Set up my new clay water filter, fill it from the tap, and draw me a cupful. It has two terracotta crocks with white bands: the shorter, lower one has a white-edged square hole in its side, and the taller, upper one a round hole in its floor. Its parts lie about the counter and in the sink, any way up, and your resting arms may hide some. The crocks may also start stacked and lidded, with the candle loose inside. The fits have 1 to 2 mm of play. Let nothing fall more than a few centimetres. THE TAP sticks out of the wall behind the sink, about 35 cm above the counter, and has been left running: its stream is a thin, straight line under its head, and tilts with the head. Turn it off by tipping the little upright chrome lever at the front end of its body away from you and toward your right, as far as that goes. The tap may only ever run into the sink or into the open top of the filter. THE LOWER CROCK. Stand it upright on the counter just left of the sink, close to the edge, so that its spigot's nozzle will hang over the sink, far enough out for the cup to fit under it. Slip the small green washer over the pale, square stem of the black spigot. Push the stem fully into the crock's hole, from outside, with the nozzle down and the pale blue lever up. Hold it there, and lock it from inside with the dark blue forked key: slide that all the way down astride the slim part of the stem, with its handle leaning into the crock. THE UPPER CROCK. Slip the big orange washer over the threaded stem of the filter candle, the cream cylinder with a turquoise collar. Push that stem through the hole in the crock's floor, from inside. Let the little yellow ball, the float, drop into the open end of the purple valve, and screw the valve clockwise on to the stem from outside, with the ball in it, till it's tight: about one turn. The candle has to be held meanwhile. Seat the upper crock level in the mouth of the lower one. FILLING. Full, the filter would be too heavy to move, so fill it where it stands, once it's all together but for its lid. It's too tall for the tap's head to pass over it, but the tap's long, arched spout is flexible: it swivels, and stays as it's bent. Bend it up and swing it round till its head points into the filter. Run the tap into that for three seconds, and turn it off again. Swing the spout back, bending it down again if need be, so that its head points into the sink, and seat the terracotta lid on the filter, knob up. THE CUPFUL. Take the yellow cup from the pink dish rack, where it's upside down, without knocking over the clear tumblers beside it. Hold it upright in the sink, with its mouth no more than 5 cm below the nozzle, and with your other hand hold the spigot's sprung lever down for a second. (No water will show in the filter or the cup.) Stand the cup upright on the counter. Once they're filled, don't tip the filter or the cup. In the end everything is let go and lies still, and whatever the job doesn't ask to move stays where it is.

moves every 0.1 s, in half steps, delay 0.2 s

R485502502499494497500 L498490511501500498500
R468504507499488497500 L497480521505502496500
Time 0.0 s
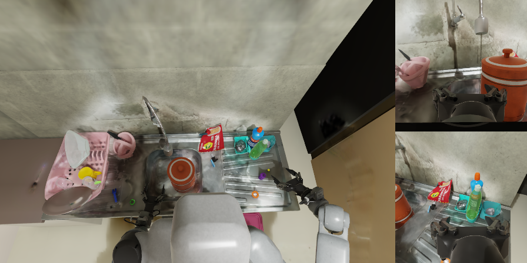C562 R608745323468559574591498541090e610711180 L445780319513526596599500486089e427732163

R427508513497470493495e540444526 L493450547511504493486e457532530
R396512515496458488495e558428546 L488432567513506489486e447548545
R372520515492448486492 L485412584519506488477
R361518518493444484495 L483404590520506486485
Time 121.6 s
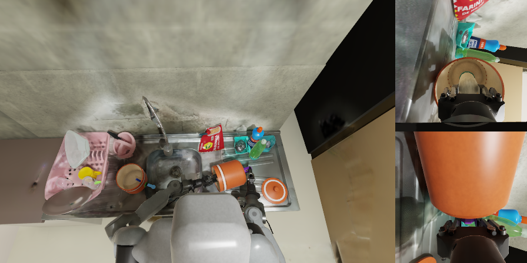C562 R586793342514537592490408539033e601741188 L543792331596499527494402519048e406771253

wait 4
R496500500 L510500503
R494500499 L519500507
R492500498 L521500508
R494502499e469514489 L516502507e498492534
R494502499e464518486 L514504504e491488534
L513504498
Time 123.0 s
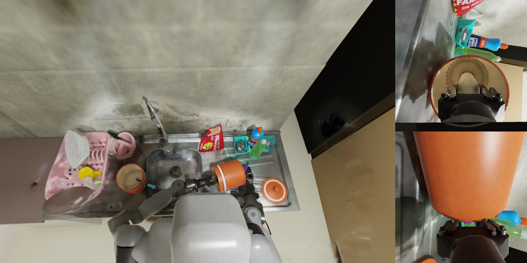C562 R585793342514537592490408539033e596744186 L548792331596499527494402519048e408770259

R502500497 L502506508
R499500495 L503510507
R499500497 L504510500
R498498499 L507506497
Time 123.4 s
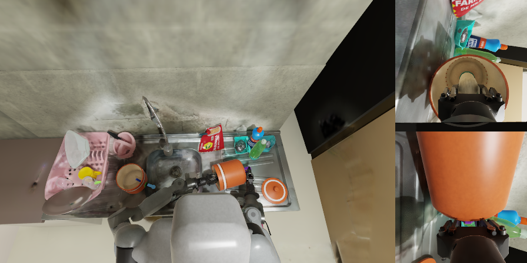C562 R585793342514537592490408539033e595745185 L549792333596499527493402519048e407769262

R498498503 L505502499e496494514
R497498505 L507498497e495492516
R497500505e485512498 L502496501
R496504502e483510497 L502494504
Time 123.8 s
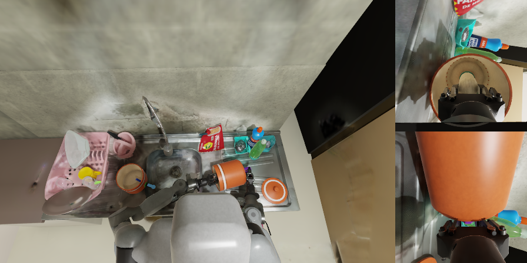C562 R585793341514538592490408539033e594744185 L551792332596499528493402519048e408769263

R499506497 L503498507
R500506496 L504500509
R501504494 L505504508
R500502493 L503506507e501496517
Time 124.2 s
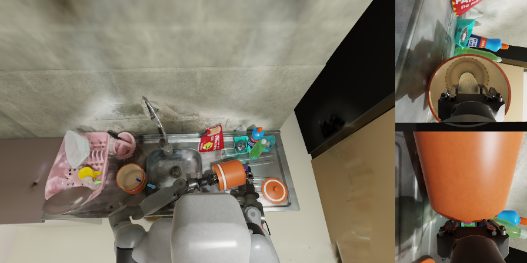C562 R585793342514537592490408538033e593745185 L551792333596499527494402519048e407769264

R498500496 L504508505e500494516
R494498499 L503506502
R493498500 L504504505
R492500502 L505498508
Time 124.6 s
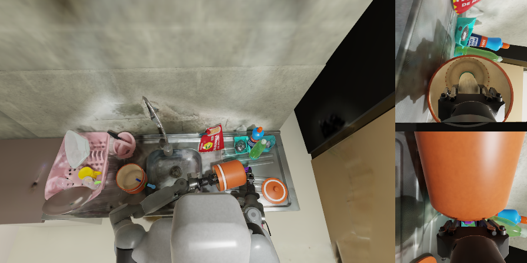C562 R586793341515537592490408539033e593745184 L552792333596499527493402519048e408768266

R490500501 L503500507
R488500500 L501500505
R488500500 L501500505
R488500500 L501500505
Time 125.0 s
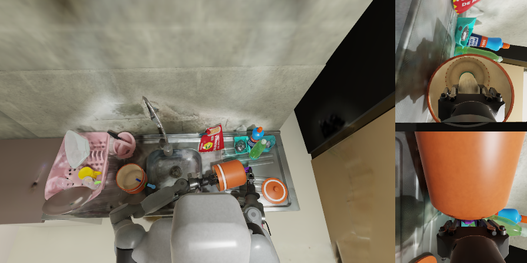C562 R586793341516537591490408539033e593745185 L553792333596499527493402519048e408768267

R488500500 L501500505
R488500500 L501500505
R488500500 L501500505
R488500500 L501500505
R488500500 L501500505511500504490
R488500500 L501500505522500506490
R488500500 L501500505546500513490
R486502501 L500500504566500518490
R486502501 L500498504580498522490
R487502499 L500498504586498523490e495494509
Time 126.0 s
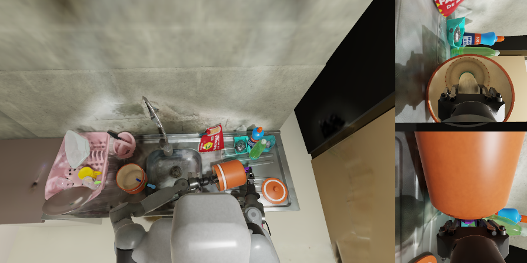C562 R587793341516537591490408539033e593745185 L553792333597499526500400494048e408767268

R488502500 L502496504588500524490e498494508
R488502500 L502494504588500524490
R488502500 L502494504589500523490
R489502498 L503494502589500523490
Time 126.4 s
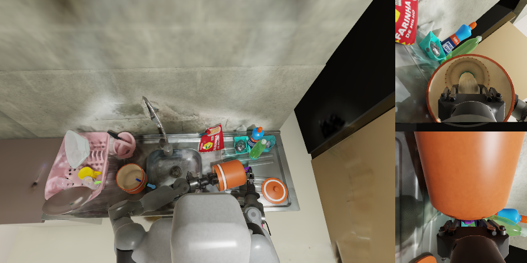C562 R586793342516537592490408539033e593745185 L553792333597499526516425436048e406765271

R489502498 L504494500588500524490
R489502498 L504492500586498523490e498498503
R489502498 L504494500587500522490e499502497
R489502498 L503494499587500522490
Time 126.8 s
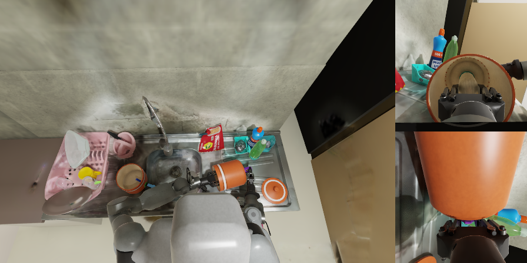C562 R586793342516537592490408539033e593745185 L553791333597500525525484404048e404762275

R491502499 L505494499587500522490
R491500499 L505494499589500523490
R489500498 L504494498589500523490
R489500498 L505494496587500522490e502504497
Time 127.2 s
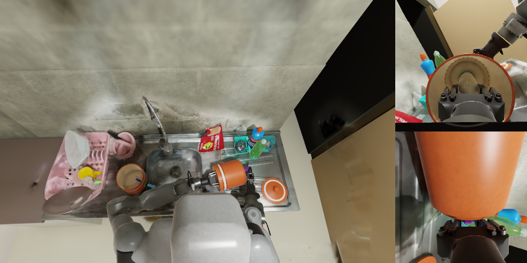C562 R586793342515537592490408539033e593745185 L553791333597501525522550416048e404762275

R488502500 L505496496587502522490e503506495
R490502501 L507496497587500522490
R491500499 L507496497587500522490
R491500499 L507496497587502522490
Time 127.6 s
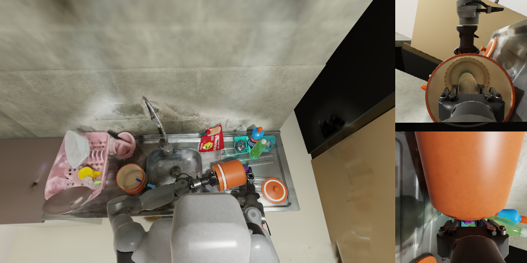C562 R586793341515537592490408539033e593745184 L554791333597501526508594466048e404761276

R491500499 L507498497580502522490
R491500499 L507498497575502519490e503496511
R490500501 L505498496553502513490e504500505
R490500501 L505498496531502507490
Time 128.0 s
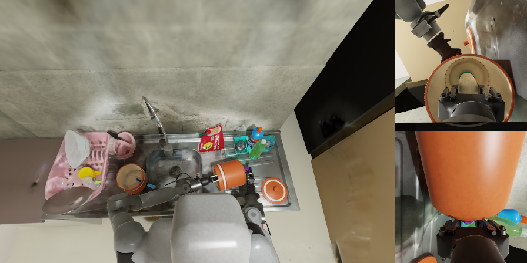C562 R586793341515537592490408539033e593745185 L554791333596501527491596527048e404760279

R490500501 L505496496514500504490
R491498499 L505496496
R490498501 L505496496
R490500501 L505498496
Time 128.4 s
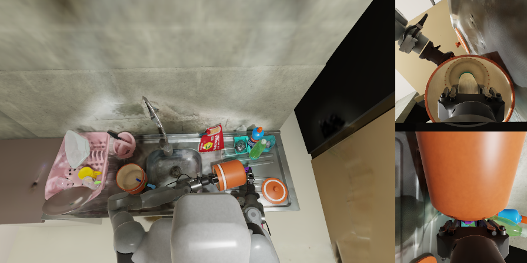C562 R586793341515537591490408539033e593745185 L554792332596501527486588545048e404759280

R490500501 L505498496
R490498501 L505498496
R490498501 L505498496
R490500501 L505496496
R490500501 L505496496501502498521
R490498501 L505498496501502498521
L502498497500502500517
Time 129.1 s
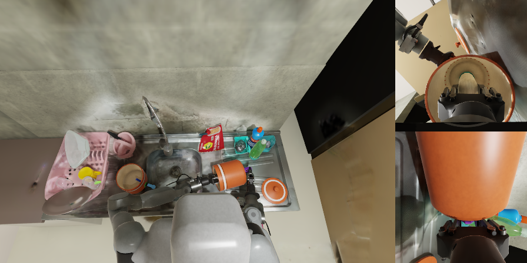C562 R586793341515537592490408539033e593745185 L554791332596501527486588545050e404759280

L497502501500500500505
hold
hold
hold
